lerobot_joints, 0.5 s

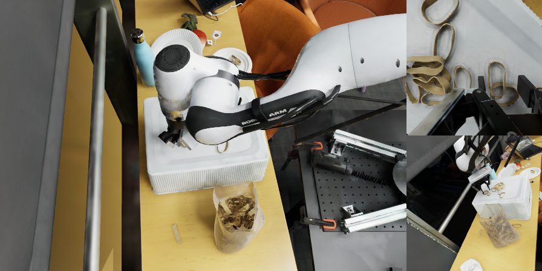R joints 0 40 -4 -79 3 119 36, 729 -47 198, 0 0 -100, 65 76 0, 45. Camera 656 355 1009, 2 -45 -89, -100 -4 0
{"j1.pos": -0.3, "j2.pos": 40.3, "j3.pos": -4.5, "j4.pos": -78.7, "j5.pos": 2.9, "j6.pos": 119.1, "j7.pos": 36.0, "grip.pos": 51}

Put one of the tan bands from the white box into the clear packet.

{"j1.pos": -0.3, "j2.pos": 41.4, "j3.pos": -4.3, "j4.pos": -80.3, "j5.pos": 3.0, "j6.pos": 121.8, "j7.pos": 35.5, "grip.pos": 43}
